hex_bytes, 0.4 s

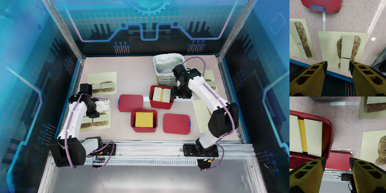R 178 822 437, -4 100 8, 100 4 0, 55. L -329 857 377, -2 98 21, 13 21 -97, 53. Camera 975, -3 88 48, 100 4 0

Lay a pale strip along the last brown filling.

92237A81E82F8388D16638008008008008008006BE
